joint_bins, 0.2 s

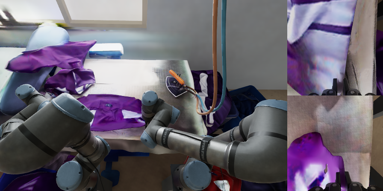R joints -34 -82 -135 -53 90 149, 308 -73 92, 0 -1 -100, -100 5 0, 11. L joints -36 -87 -131 -52 90 146, 338 523 94, 0 0 -100, -100 5 0, 13. Camera -82 -28 992, 56 -2 -83, -1 -100 2

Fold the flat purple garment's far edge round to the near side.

123 143 150 91 128 118 0 128 149 144 90 128 124 1
